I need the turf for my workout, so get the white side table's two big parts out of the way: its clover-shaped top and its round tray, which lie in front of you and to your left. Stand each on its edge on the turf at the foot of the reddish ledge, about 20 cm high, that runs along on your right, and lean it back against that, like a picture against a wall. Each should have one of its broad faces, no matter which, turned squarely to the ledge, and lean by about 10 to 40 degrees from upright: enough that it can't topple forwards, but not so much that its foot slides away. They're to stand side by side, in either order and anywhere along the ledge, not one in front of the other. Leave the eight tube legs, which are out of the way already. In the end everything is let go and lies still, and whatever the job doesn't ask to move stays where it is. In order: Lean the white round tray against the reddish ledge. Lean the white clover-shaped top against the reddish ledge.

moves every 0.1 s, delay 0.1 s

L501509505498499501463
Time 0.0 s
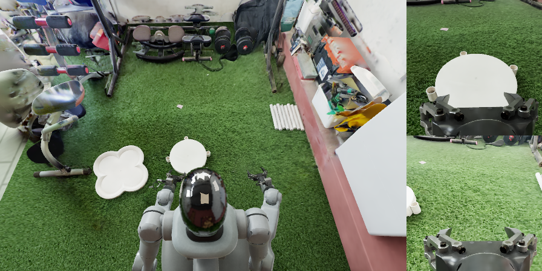C561 R588856378483557581597497523097e569809232 L450861376514561578599499483097e426804230

L502517511495497501463
L506533521491495501473e502519538
L508545528488493502492e505523552
L511552528486493503500
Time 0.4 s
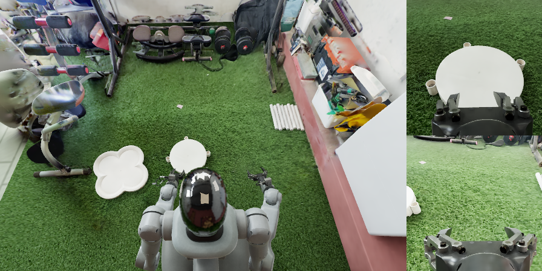C561 R588856378483557581597497523096e569809232 L451872384506570571600500491060e426809243

L515553526485493503500
L523547505485497503500e467503562
L531541486486499502500e485501540
L537530472490501500500
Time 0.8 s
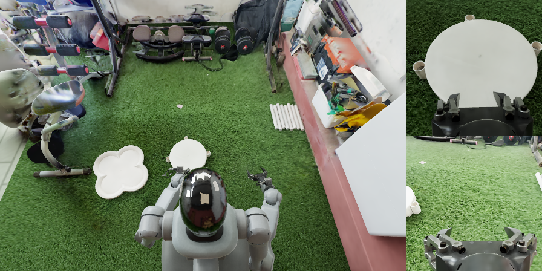C561 R588856378483557581597497523096e569809232 L461891387500583555600501499060e420813264

L532517471494502499500
L523510476495501499500e497499499
L516505485497501499500e491498505
L505500496
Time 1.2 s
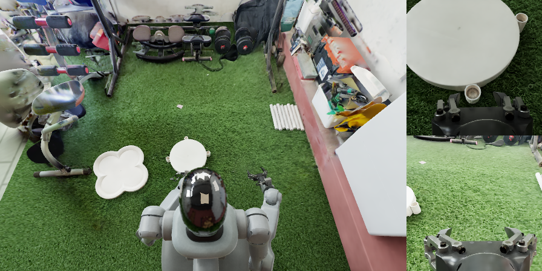C561 R588856378483557581597497523096e569809232 L470896377501587549600500497060e421813266

L502500498
hold
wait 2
L496511502
L491521506
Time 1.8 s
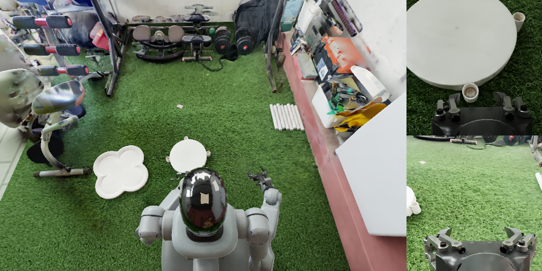C561 R588856378483557581597497523096e569809232 L471897378502587550600499497060e419813268

L489529510
L492532513e490497529
L496526511e489496528
L494518508
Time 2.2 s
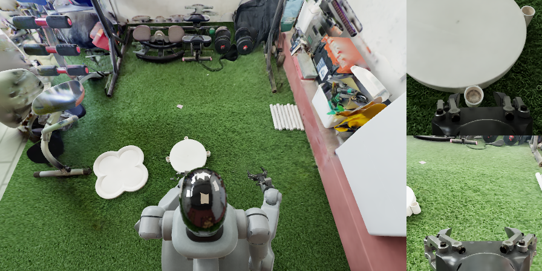C561 R588856378483557581597497523096e569809232 L468908382502587550600500497060e417813274

L500509503499500500460
L501504500500500500460
L502501500500500499460
L501500500500500500466
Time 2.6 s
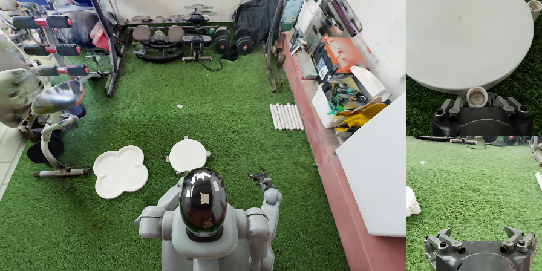C561 R588856378483557581597497523096e569809232 L468910383501587549600500497035e417812277

L501500500500500500465
L501500500500500500465
hold
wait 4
R500500500500500500460 L499494501498500499490
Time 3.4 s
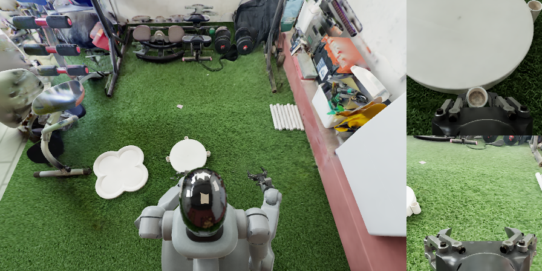C561 R588856378483557581597497523096e569808232 L468910383502587549600500497036e417812278

R500500500500500500460 L499488503497500499490
R496496503503499497460e511494494 L498472507494501498490
R491492505506497495476e514492490 L498460510491501497490e474486531
R479486508511493491488 L497450517491500497490e454470556
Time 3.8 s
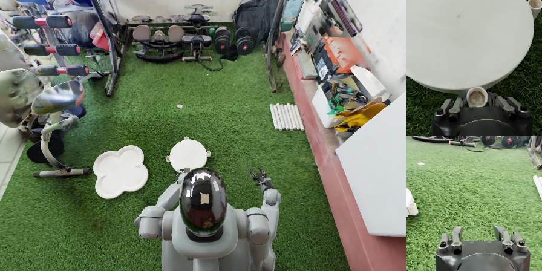C561 R587854379484554583597492524048e570807230 L469902383505592538600495497035e413809284

R474480513516492487500 L495448517491502499490
R470479513517492486500e509492491 L498449515491503498490
R469479513517492487500e516492494 L499451513490503497490e466449559
R468480512517491486500 L495451513490502498490e471443558
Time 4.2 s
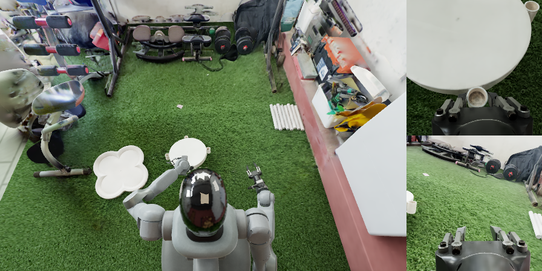C561 R578844385485535592589465528045e573805227 L469882387510597522599490496035e399793307

R470482512517491486500 L493451513490502499490
R471483510517491487500e514499506 L495449511492502499490
R472482510517491487500e518499509 L494448511494501500490
R470484507516489486500 L498447508498499498490
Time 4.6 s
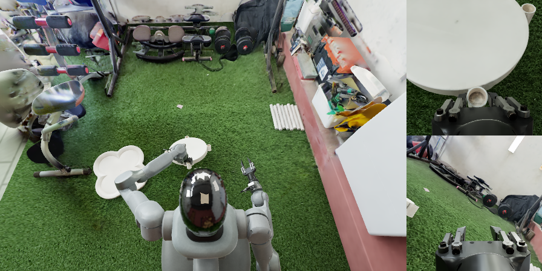C561 R566835390478514597576440526045e577805229 L468862390513599508599487496035e391773324

R471484505516489487500 L502446507502497496490
R473485503516490488500 L510468506504493489490e482479493
R473485501517489488500 L518486510506489484490e482487487
R473486499517488488500 L515500505504488484490
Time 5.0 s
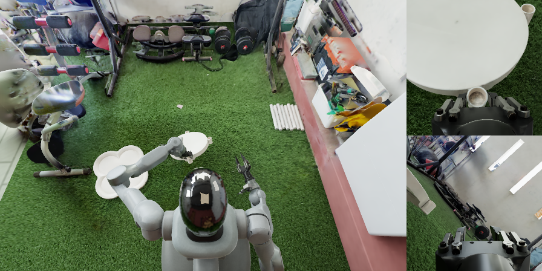C561 R554827392464495593558421518045e582805234 L472848394526595514596473505035e385764324

R475487498516489488500e521499519 L518501503504489482490
R475487495516488488500e527496520 L519495500503491481490
R473487492516486487500 L518489496501492480490
R475488491515487488500 L520480490499494479490
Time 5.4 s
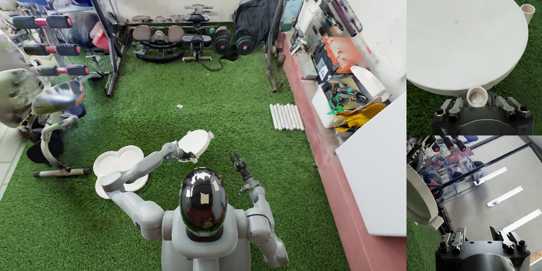C561 R543820390446482582540408506045e590805242 L481847393549584521583447516035e379765316

R475487491515487488500e531491527 L519475485498497479490
R475487491516487488500e537487531 L519468479497500479490
R473489489516485487500 L518465474495502479490
R476492491513487489500 L517463473494504480490e489488487
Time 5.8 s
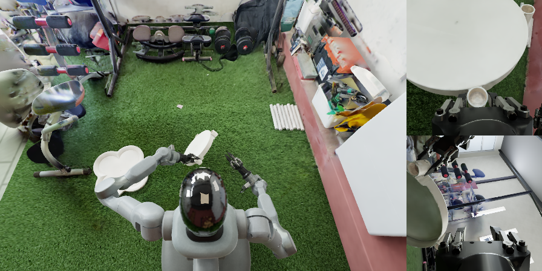C561 R532813386428475564523403489045e601802252 L489836383573567516564426521035e374764308

R480491493512490491500e524487528 L517462474495504481490e491489489
R487494495509493494500e526484524 L514469478496503485490
R491500494505494494500 L512475480496503487490
R495503496501497497500 L508481488498502491490
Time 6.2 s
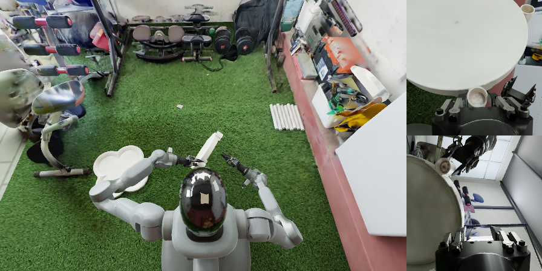C561 R526810384419475553515404478045e608798261 L495823373587549507546415525035e371761304

L504487494499501494490
Re511491506 L501491498499500497490
Re511491506 L500495501
R499502498 L499497502
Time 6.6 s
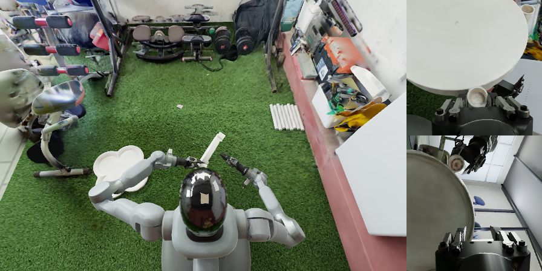C561 R526810384418476552515403478045e610797263 L496821371589546505543413526035e370761303

L500496502
L500496502
L500496502
L500497502
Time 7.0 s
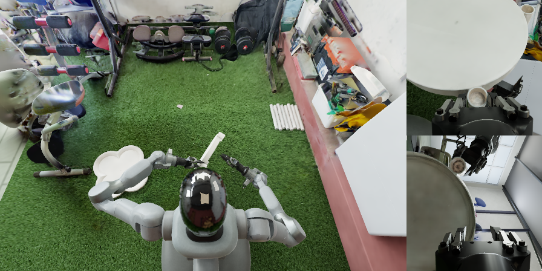C561 R526810384418476552515403478045e611796263 L496820371589545505543413526035e370761303

L500498501
hold
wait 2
R493498505501499500500
R485497510502497499500
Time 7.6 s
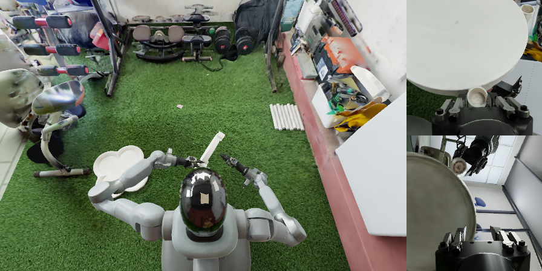C561 R525809385418475551515404478045e611796265 L496820371589545506543413526035e370761303

R479496513501497499500e497502523
R478497513501498500500e498501524
R479498509
R481499509
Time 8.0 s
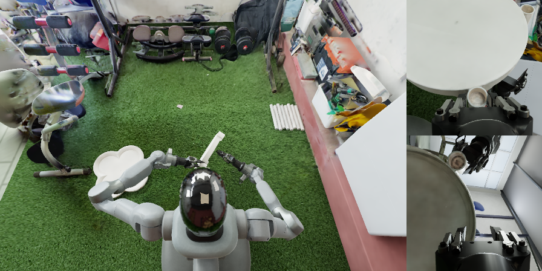C561 R517807390416475548515404476045e610797272 L496820371589545506542413526035e370761303

R482497508
R483495508e498500515
R486496506e502496515
R489500502
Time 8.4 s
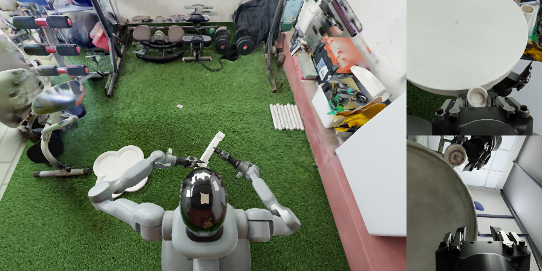C561 R511805394416474549515404476045e608798277 L496820371589545506542413526035e370761303

R495502500499499499460
R498500501500499500460
R499500500500499500466
R499502500500500500485
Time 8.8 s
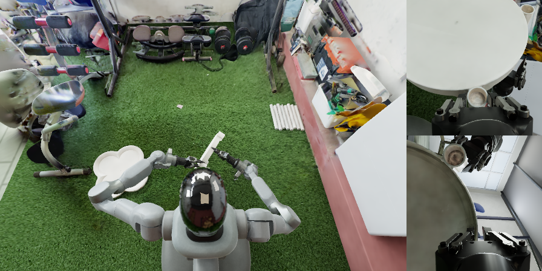C561 R510805394416475548515404476004e608798278 L497819371589545505542413526035e370761303

L499502501
L499502501
L499502501
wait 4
L500501500500500500531
L500501500500500500531
L500500500500500500527
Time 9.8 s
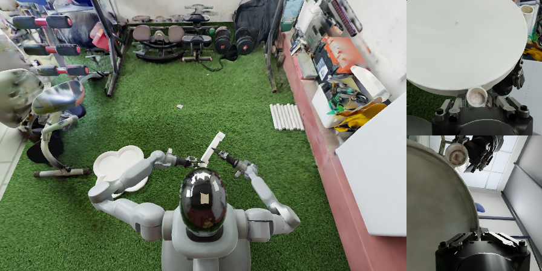C561 R510807394416476548514404477004e608798278 L496820371589545506542413525055e370761303

R501495501 L500500499500500500510
R501494501
R501495501
R500496501
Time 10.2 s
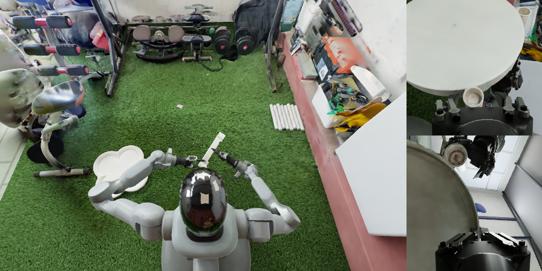C561 R510807394416476548515404477004e608798278 L496820371589545506542413525064e370761303

R500496501
R509499503500504500496 L492496499
R518502505499507500496 L483492498
R538509511498515498496 L465489498502501502500
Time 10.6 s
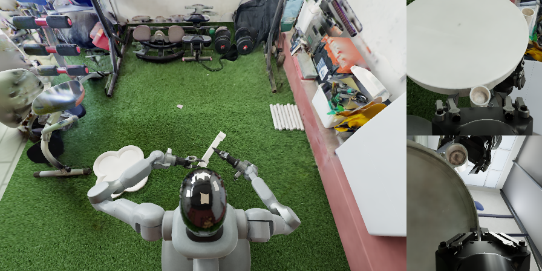C561 R513805395418474551515404476004e609797275 L493818371589545506542413525064e369755303

R555512517498522498496 L453490495503502504500
R564512517498525498496 L440512494507504512500e490422506
R565512517497525498496 L429532494511506520500e492446493
R565511517497525498496 L426544496514507524500e492471484
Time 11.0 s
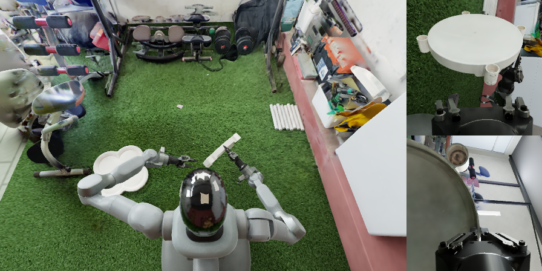C561 R537809401440477577506403476004e611796264 L475822370582557506556418512065e365737304

R565510518498526498496 L441543497512506521500
R565510517498526499496 L454540497512507519500
R565511516498526499496 L453540497512507520500
R566511513497526499496 L453541495512507520500
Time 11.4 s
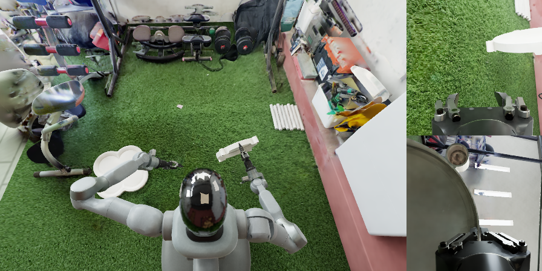C561 R564813408473480594495403478004e609797255 L451840371561578513579439490065e362732299

R566511510497526500496 L453541494512507519500
R566510505497526500496 L453540492511507519500
R568510501497526501496 L453538491511508520500
R569509495497525501496 L453536490511509520500
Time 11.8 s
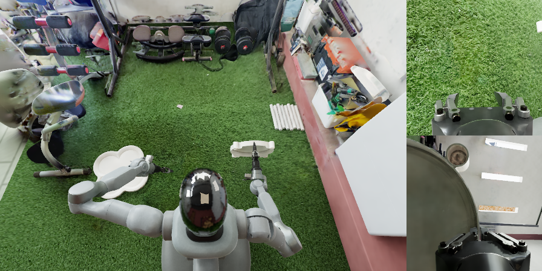C561 R592816410510483598489402485004e602801251 L430857371538589524591469471065e361732294

R569509491497525501496 L452535488511508520500
R568509484497524502496e468517489 L451533486510508520500
R566508480497524503496e462519489 L451532484510509519500
R567507473498524504496 L450530484510509519500
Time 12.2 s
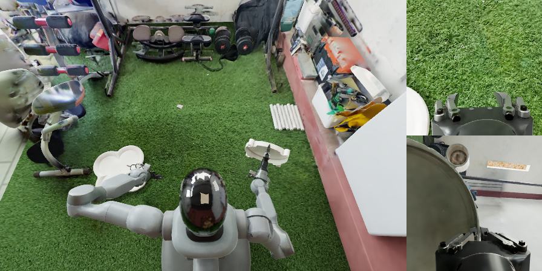C561 R619818403543488589488401492004e593806248 L409870369516591538590503456065e361733292

R563503470498522503496 L447529481509509520500
R561503465498520503496e473509492 L448526480509510521500
R558502462498519504496e468511491 L447525479509510521500
R558503456498519505496 L448524478508510520500e501514501
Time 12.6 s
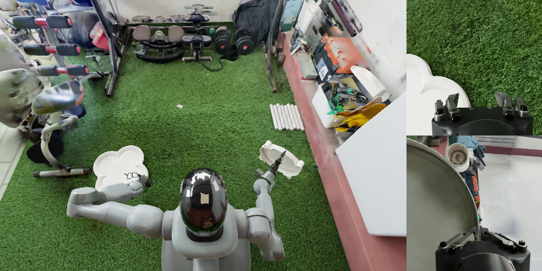C561 R643819390568492573492400497004e583810246 L387880363496585553576537447065e361736291

R556500455499518504496 L446522478508510521500e502517502
R555500454499518504496e472508498 L445519479509510521500
R554500453498518504496e467510503 L447519479509511521500
R554501452498518505496 L444520476508511521500
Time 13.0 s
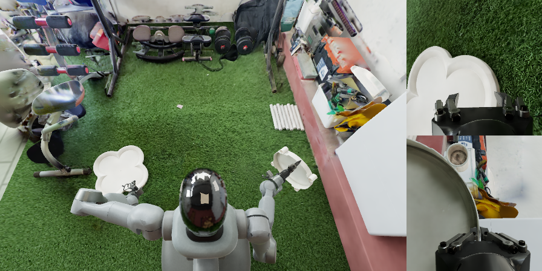C561 R664818371584498555498400500004e574812245 L365887357481572567552565445065e363745295

R554500452499518504496 L443520476508511521500
R554499453499517504496e480508518 L448517479507510520500
R554502452498517505496 L454515482506509518500e514542499
R554503450498518505496 L468509489504506512500e510530494
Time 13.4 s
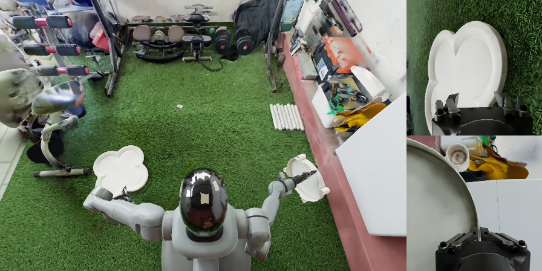C561 R685817353594505533505400500004e566815252 L345894349474557578524582448065e368758299

R554501452498518504496e493506531 L478505494503504508500
R553502453499517504496e498505535 L491502501502502504500
R552507454499516505496 L497502500
R550512465498513505496
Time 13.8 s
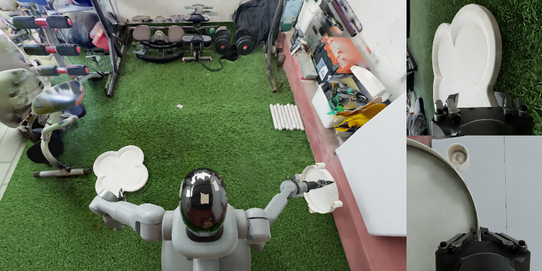C561 R705818334599511511511401499004e567817264 L340895347473553580517585449065e370765298

R549512476498509504496e518497532
R544517487498505505496e514497534
R539524491498503506496
R533523495498501504496
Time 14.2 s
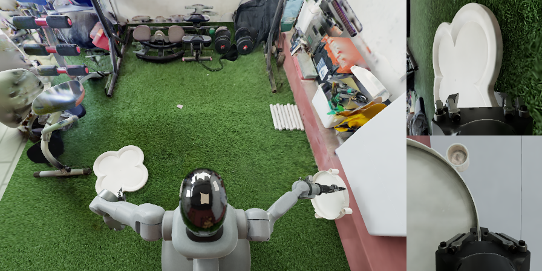C561 R722824329598518503518402499004e573816274 L339895347473553580517585449065e370765298

R530519496499501503496e514494523
R521514497499501503496e506495524
R513511496499501503496
R507508496
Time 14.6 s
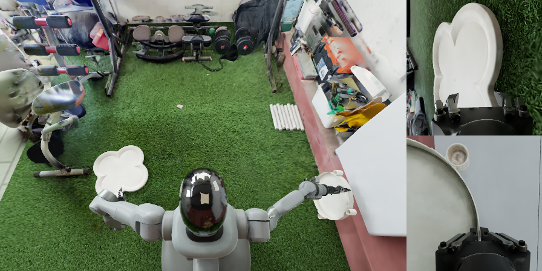C561 R731829329598521503521402499004e578814281 L339895347473553580517585449065e370765298

R503504497e500499505
R501502499e499500505
R500503498
R500503498
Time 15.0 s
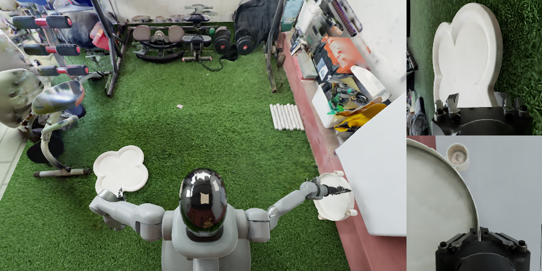C561 R731829328598521503521402500004e578814282 L339895347473553580517585449065e370765298

R500503498
R500502499
hold
hold
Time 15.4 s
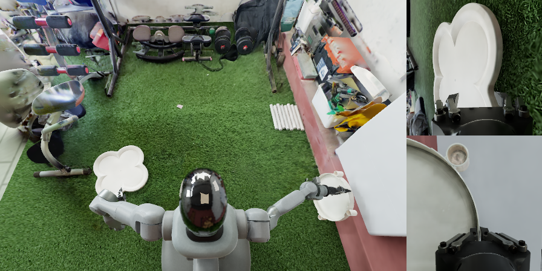C561 R731829328598521503521402500004e578813282 L339895347473553580517585449065e370765298

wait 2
R503501500
R506502500
R508501501
R506500500e498498514
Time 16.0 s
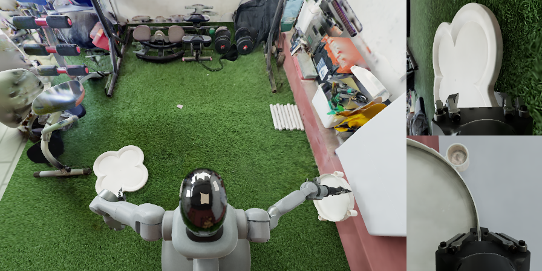C561 R733830328598522502522402501004e579813284 L339895347473553580517585449065e370765298

R506501500e497498516
R505504499
R505506499
R505501500
